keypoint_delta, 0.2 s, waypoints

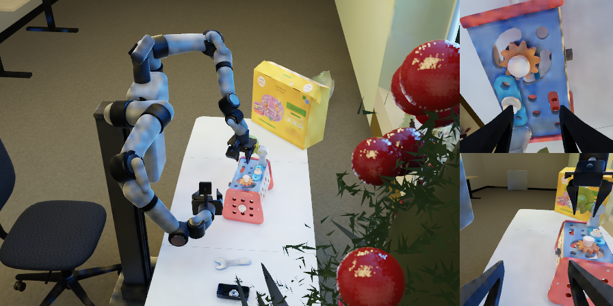R -76 1080 1332, 3 0 100, 100 -3 -3, 58. L 52 1096 1552, 5 100 -1, -90 5 43, 42. Camera 1342, 0 56 83, 100 0 0

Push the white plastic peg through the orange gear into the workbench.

R500500500495500500504500499 L500499500491500502499502497
